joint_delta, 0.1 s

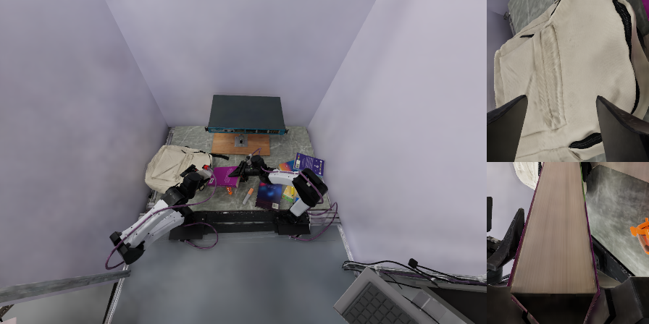R joints 42 92 42 20 -31 80, 220 51 137, 20 88 -42, -20 -39 -90, 28. L joints -42 32 33 -36 -36 26, 215 264 189, 89 0 -46, -34 -67 -66, 70. Camera -180 12 975, 51 -3 -86, -2 -100 3

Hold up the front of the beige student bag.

R459428453477471476472 L644532530478727671501
